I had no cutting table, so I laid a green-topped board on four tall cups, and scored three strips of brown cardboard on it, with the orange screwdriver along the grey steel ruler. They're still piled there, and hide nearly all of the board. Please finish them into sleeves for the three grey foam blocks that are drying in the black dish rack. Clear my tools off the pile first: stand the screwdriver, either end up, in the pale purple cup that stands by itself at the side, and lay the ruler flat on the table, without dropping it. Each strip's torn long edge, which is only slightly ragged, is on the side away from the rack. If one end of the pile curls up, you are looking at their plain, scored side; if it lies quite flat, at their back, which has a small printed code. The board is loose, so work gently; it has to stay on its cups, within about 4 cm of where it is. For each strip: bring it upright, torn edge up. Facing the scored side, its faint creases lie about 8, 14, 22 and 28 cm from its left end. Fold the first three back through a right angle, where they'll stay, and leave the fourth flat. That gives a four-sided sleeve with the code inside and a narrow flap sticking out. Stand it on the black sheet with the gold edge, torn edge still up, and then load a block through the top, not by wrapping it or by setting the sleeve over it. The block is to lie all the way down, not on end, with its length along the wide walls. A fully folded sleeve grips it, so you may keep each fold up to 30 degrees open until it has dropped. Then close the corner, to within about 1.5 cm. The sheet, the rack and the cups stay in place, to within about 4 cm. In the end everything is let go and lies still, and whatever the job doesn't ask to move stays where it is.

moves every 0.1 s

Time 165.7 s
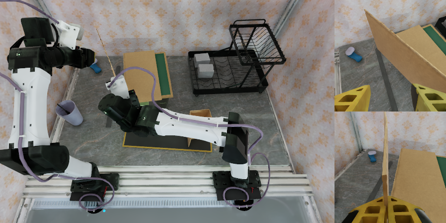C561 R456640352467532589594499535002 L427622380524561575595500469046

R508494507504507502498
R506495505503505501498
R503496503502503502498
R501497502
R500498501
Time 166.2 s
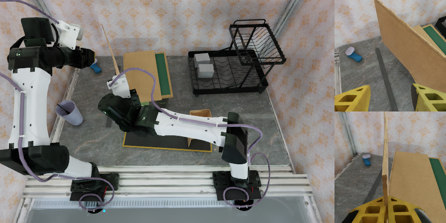C561 R458638353472529592595498530002 L427622380524562575595500469046

hold
hold
hold
R500502500
R500503500
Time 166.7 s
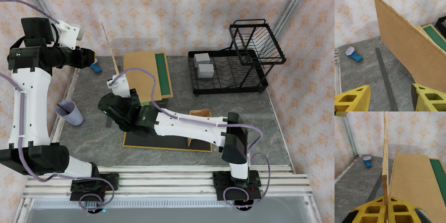C561 R457638354472528592596500529002 L427622380524562575595500469046

R500503500
R500503499
R500503499
R500503499
R500502500
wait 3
L505492502499493499500
L509484505499486499500
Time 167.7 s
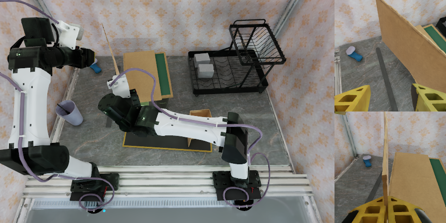C561 R457638354472528592596499530002 L427621380523562575596500472046

L514479507500479500500
L515480510500475500500
L514492511498471500500
L512500514497469500500
L513505515496468500500
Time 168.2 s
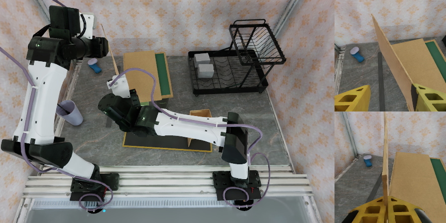C561 R457638353471529591595500530002 L440615384506561579600500493046

L511504514497468500500
L503502509499473501500
L499504505499475501500
L498505502499476502500
L499503502500481502500
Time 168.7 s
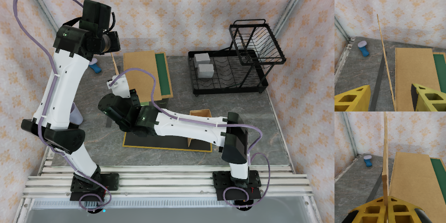C561 R457638353471529591595500530002 L446615388486561578598499518046

L498510501499485502500
L493513498498488503500
L493513499499490503500
L495516499498492503500
L497512499499493502500
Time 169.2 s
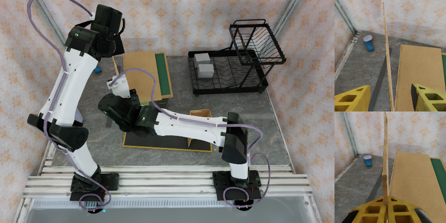C561 R457638353471529591595500530002 L446621388478564574596501528046

L497505499502493501500
L497501499503493501500
L498499499503495501500
L497493499504496501500
L497492499504496501500
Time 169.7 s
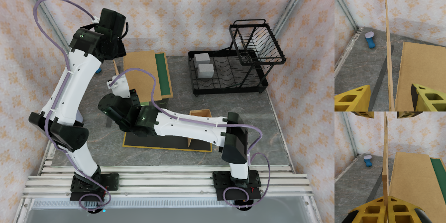C561 R457638353471529591595500530002 L446624389475565572595501531046

L497492498504497502500
L497492498504497502500
L498493498504497502500
L498491498504498501500
L497492498503498500500
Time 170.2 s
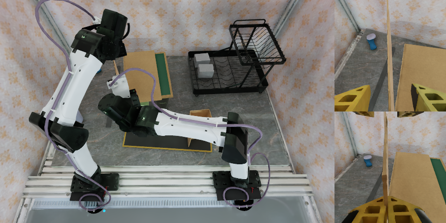C561 R457638353471529591595500530002 L446623389473562573594502533046

L497494498
L499498499
hold
hold
hold
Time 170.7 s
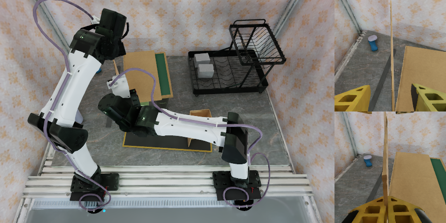C561 R457638353471529591595500530002 L445622388472561574594501534046

L501502499501500500486
L502504498502500501486
L502506498502500501483
L503506499503500501490
L502503501503500501495
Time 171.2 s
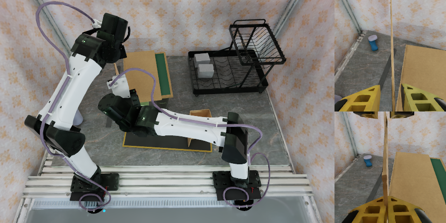C561 R457638353471529591595499530002 L446624387471560575594502534024

L501501502
L501499502
hold
hold
L501502500
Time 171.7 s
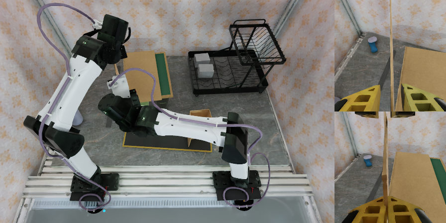C561 R457638353471529591595499530002 L446624387471558576594501535024

L500502500
hold
L500501500500500500476
L500500500500500500476
L500500500500500500492
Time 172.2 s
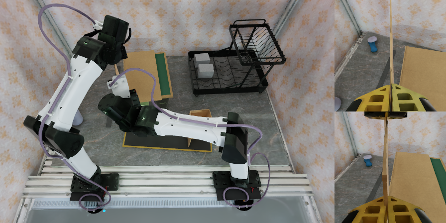C561 R457638353471529591595499530002 L446624387471559576594501535002

hold
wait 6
R502495491501493500498 L506499496500508500498
R503490483501485501498 L512499492499515500498
R508488480501483501498 L518497488499522500498
R509485481502484501498 L522493488500526500498
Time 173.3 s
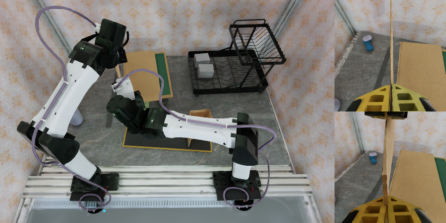C561 R460638350463530588592499539002 L448625384480559578597501524002

R508487483503486502498 L524495490500528500498
R508489484502487502498 L526497492499529500498
R512490492502489502498 L528498492499530500498
R515489499503490501498 L528499492499531500498
R515490498503490501498 L527499491499530500498
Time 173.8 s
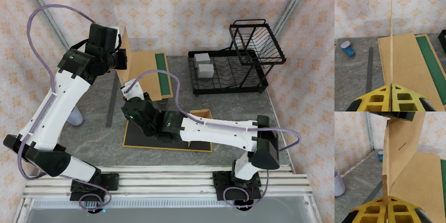C561 R465637345451529582586500551002 L456623378506560580600501492002

R514489496503489501498 L526499491499530500498
R512489494503489501498 L526499488499530500498
R511489493503488501498 L525500487499530500498
R511489493503488501498 L524500487498530500498
R510489494503489501498 L522500487498529500498
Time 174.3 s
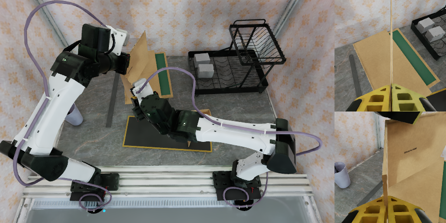C561 R472636343442529576579500561002 L465622374532561573592501460002

R507490495503491501498 L517501490498523500498
R505489495504492501498 L514501490498520500498
R506489496504493502498 L511501491498518500498
R507488498504494502498 L510500491498517500498
R508487499504495502498 L509500492497515500498
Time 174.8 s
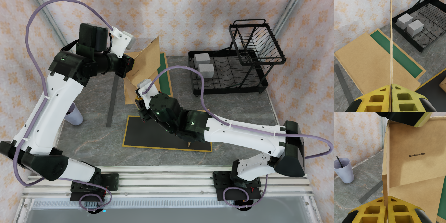C561 R474636342437530571575500566002 L470622370546561564581500441002

R506487500504496502498 L506500494497512500498
R504491499502498501498 L506501495498510500498
R501496498500500500498 L506503496497509500498
R500497499 L505503498497508500498
R500497499 L505503498497507500498
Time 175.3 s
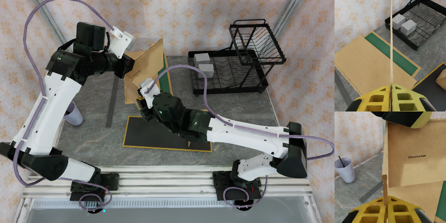C561 R475635342436529571574500567002 L471621369551561561577501436002

R501497500 L505503499497506500498
R501496501 L505503499497506500498
R501497501 L505503499497505500498
R501496501 L505503500497505500498
R501497501 L505503500498504499498
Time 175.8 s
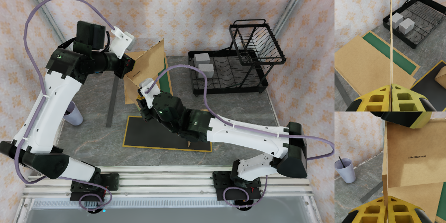C561 R475635342436529571574501567002 L471622369552561559574501433002

R501496501 L503502499498503499498
R501496501 L502502499
R501497500 L501502499
R500497501 L501502500
R500497501 L500502500
